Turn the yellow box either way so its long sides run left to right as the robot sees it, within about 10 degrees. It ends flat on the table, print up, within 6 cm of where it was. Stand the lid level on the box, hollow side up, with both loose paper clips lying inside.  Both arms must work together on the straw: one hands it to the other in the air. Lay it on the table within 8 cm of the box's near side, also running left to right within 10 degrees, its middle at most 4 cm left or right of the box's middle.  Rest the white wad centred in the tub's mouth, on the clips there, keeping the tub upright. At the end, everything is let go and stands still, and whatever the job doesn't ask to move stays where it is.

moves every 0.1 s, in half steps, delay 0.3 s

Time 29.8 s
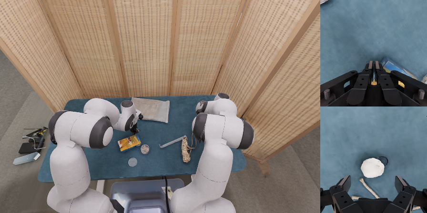C550 R605762419500600499473499404080e566632331 L460765406500600500586500448009e439623324

L504494435502464501520
L501494438500466500537
L502496434502466501528
L503500432502464501538
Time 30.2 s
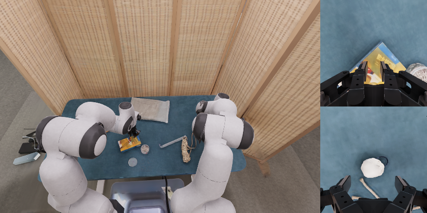C550 R605762419500600499473499404080e566632331 L460759394500600499595500469028e437617313

L503500430502464501529
L501502438500468500525
L500504450502476501516
L502506463502482501507
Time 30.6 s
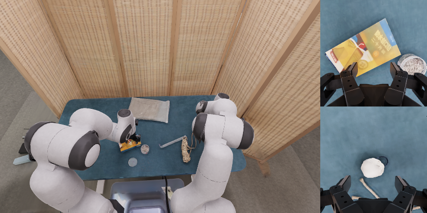C550 R605762419500600499473499404080e566632331 L460759380500600499600500495064e435614305

L504512472502484501500
L502516478500486500500
L501516484500490500500
L501514488500492500500
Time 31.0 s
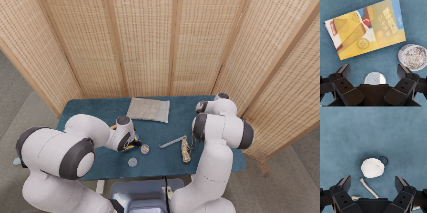C550 R605762419500600499473499404080e566632331 L461760370500600500599500513085e433612299

L505510491500492500500
L504508493
L503510497
L502514501502498501500
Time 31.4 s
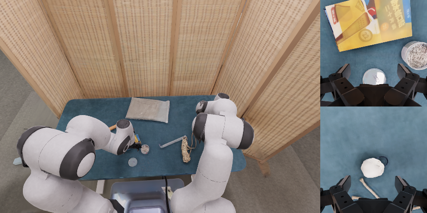C550 R605762419500600499473499404080e566632331 L461762367500600499598500521085e434612299

L500518500
L502512501
hold
hold
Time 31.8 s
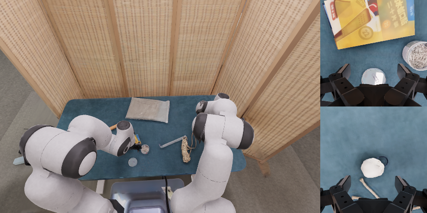C550 R605762419500600499473499404080e566632331 L461764366500600500597500523085e435613301

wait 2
L496502513500486500500
L491506524500474500500
L488524526500478500500
L491540518498486499500
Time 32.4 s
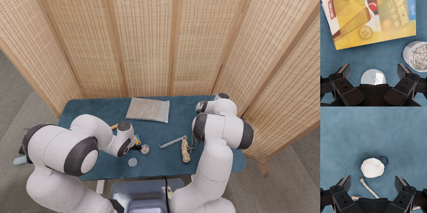C550 R605762419500600499473499404080e566632331 L461765366500600500597500525085e436613303

L492540521500492500500
L488530528
L480512540
L473506542
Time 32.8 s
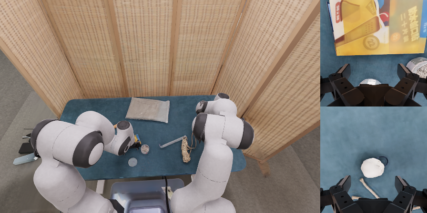C550 R605762419500600499473499404080e566632331 L459770370500600500592500538085e437616309

L474502534498510499500
L479502523498520499500
L479502515500528500500
L477502514500534500500
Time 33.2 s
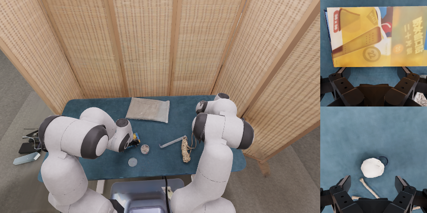C550 R605762419500600499473499404080e566632331 L455773377500600500593500537085e438618315

L474502518500526500500
L477502521500516500500
L485502516500512500500
L490502512498510499500
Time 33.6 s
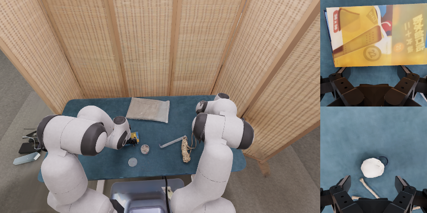C550 R605762419500600499473499404080e566632331 L450773381500600500598500518085e436619317

L490502512498508499500
L491502508
L495502509
L497502510500502500500
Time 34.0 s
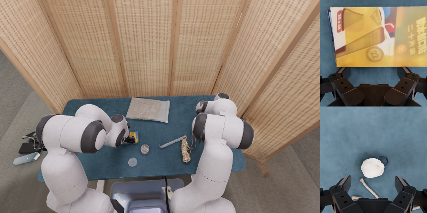C550 R605762419500600499473499404080e566632331 L447773384500600500600500509085e435619318

L496502515500504500500
L495502511
L497502503
hold
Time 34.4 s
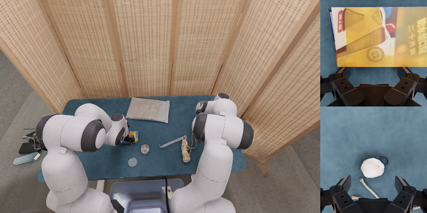C550 R605762419500600499473499404080e566632331 L447773386500600500600500507085e435620319

hold
R511508497 L499486496
R522514496 L500472494
R521530498 L486452492
R508540500 L472444490
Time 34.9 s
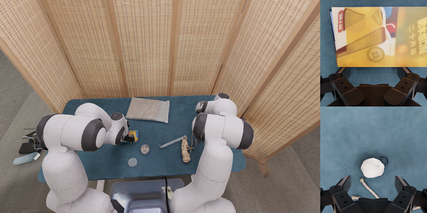C550 R605762419500600499473499404080e566633331 L446773387500600500600500506085e434620319

R497538503 L450454492
R497526503 L441464496
R503508503 L440472499
L442470500
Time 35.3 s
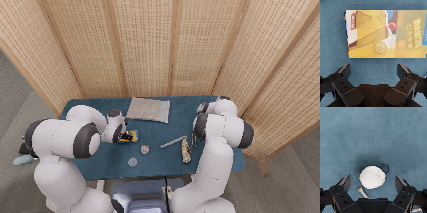C550 R608768418500600499473499404080e568635333 L443764386500600500600500506085e432616311

L447468497
L453472497
L466480496
L473486499
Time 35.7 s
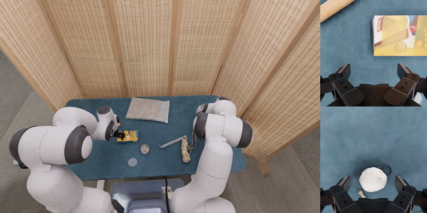C550 R608770419500600499473499404080e568637334 L430757386500600500600500507085e428613304

L475488499
L477488500
L482488499
L488492499
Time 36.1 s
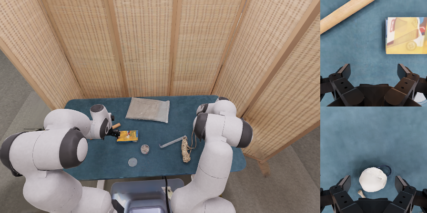C550 R608770419500600499473499404080e568637334 L423753385500600500600500506085e426612300

L490494499
L487494501
L485492500
L485492500
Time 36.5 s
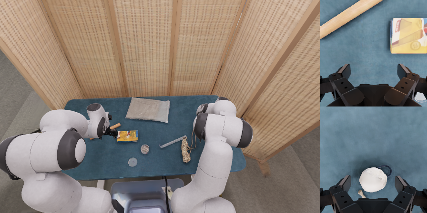C550 R608770419500600499473499404080e568637335 L420751385500600500600500506085e425612298

L492494498
hold
hold
hold
